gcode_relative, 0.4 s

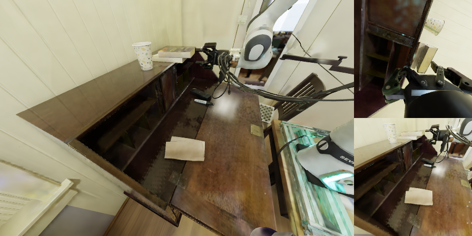R 624 -259 273, 100 7 0, -2 33 94, 70. Camera 413 412 454, 35 -64 -69, -90 -44 -5

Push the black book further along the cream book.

G91 G1 X0.6 Y-0.2 Z0.8 A-43.1 B-3.0 C1.1 S70.0
